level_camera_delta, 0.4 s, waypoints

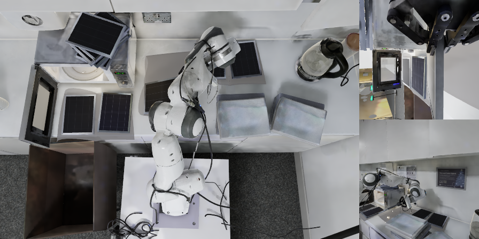R 8 1257 522, -81 44 -38, 48 88 1, 15. Camera 1410, 2 97 25, 100 -2 0

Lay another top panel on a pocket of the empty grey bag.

R501531500498497500486
